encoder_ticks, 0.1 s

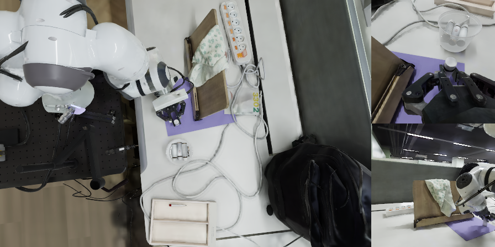R joints -23 28 15 -144 -108 129 -13, 410 -178 43, 20 -72 -66, -96 -27 0, 23. Camera 435 -314 1084, 1 12 -99, 99 -12 0
1790,2371,2218,407,825,3510,1900,23

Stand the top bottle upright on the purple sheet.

1789,2378,2216,410,820,3514,1902,4
